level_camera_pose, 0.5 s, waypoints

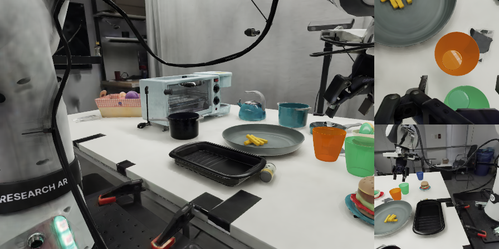R 374 144 560, -8 91 42, 98 1 19, 87. Camera 279, -1 26 96, 100 4 0
R593536390492591542598501519087

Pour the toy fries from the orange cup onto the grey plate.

R593537390492591541598501519088
